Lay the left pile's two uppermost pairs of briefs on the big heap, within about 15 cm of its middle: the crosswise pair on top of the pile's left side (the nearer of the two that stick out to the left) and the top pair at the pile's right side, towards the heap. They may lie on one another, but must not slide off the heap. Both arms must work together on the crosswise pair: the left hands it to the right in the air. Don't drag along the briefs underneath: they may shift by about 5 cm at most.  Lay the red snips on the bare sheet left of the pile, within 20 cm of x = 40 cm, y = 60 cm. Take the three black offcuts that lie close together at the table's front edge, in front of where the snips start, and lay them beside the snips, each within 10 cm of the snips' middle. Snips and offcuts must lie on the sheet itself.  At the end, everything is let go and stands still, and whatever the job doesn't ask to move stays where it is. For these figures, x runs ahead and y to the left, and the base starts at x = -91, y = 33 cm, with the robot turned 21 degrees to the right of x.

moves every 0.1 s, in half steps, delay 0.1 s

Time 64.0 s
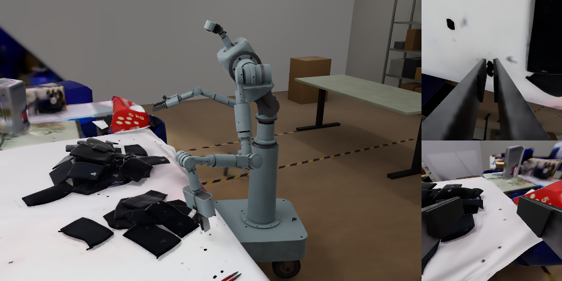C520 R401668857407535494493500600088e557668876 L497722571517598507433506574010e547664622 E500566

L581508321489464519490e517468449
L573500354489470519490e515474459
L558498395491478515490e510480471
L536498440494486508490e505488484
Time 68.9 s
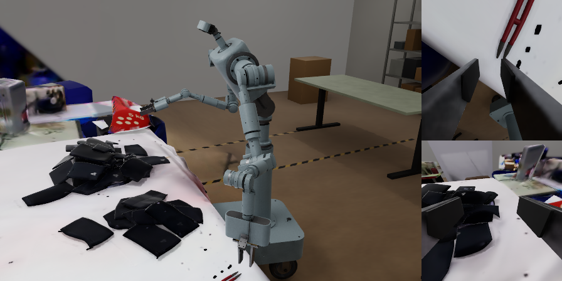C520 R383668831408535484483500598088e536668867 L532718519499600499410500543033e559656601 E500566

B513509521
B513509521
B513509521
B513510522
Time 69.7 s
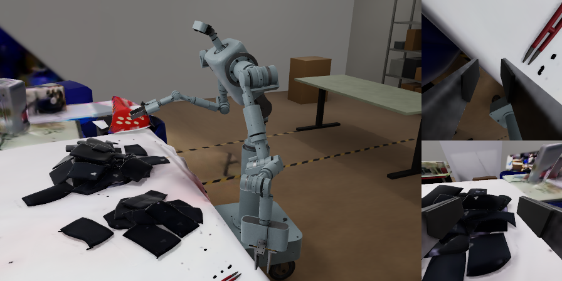C520 R371668810409535476475500597088e521668859 L546718511499600499406500535033e565656596 E500566

B513509521
B513509521
B514509521
B514509522
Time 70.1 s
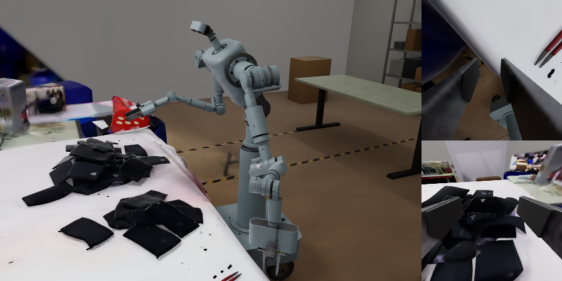C520 R366668800410535472471500596088e514668854 L553718508499600499405500532033e569656593 E500566

B514509522
B513509522
B513509522
B513509521
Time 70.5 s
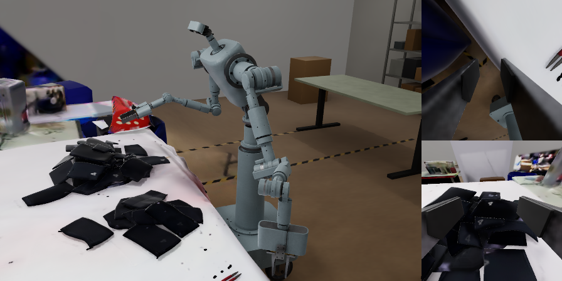C520 R361668789412535469467500594088e507668849 L560718505500600499404500528033e572656591 E500566

B513509521
B513509521
B513509521
B513509522
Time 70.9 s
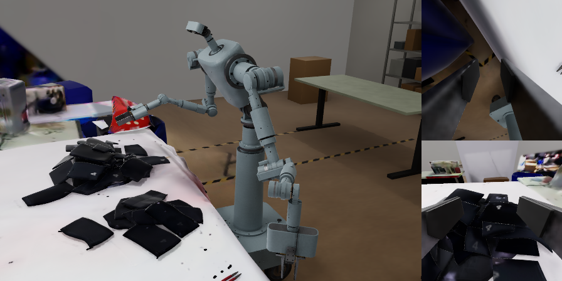C520 R357668777413535465463500593088e500668844 L567718502500600499403500524033e576656588 E500566

B513509522
B514509522
B514509522
B514509521
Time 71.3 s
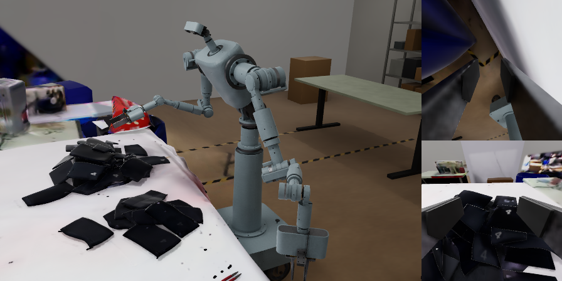C520 R354668766415535462459500591088e493668839 L575718500500600499402500520033e580656586 E500566

B513509521
B513509521
B513509522
B513509522
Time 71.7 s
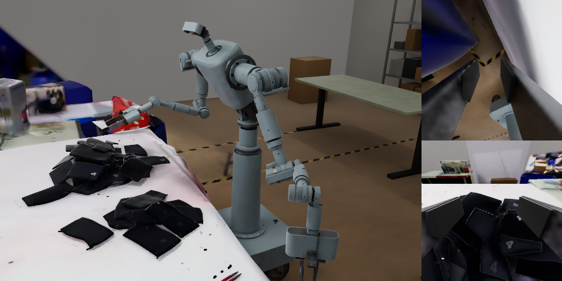C520 R350668753416535458455500589088e486668832 L583718497500600499401500515033e584656584 E500566

B514509522
B514509522
B514509521
B513509521
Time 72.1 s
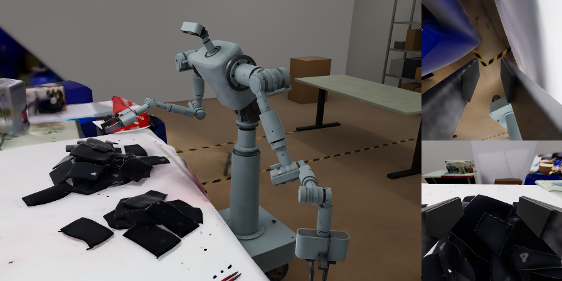C520 R347668743418535455452500588088e480668827 L589718496500600499401500512033e588656582 E500566

B513509521
B513509521
B510506516
B507504510
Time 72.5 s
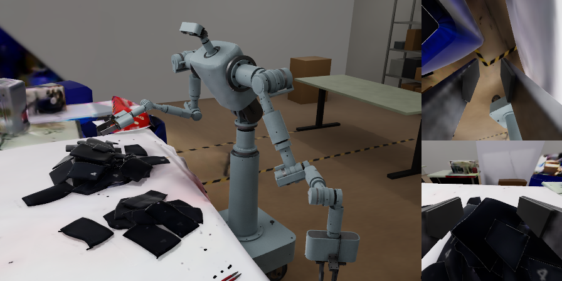C520 R345668730420535451448500585088e475668821 L598718494500600499400500507033e592656581 E500566

B504502506
hold
hold
hold
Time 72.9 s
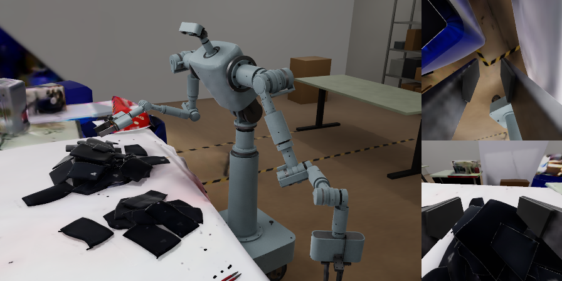C520 R344668727421535450447500585088e472668819 L600718494500600499400500506033e593656580 E500566

hold
L494500499e498500499
L482500496e498500496
L465498492499502497500e494498494
L448498489499506494500e491500492
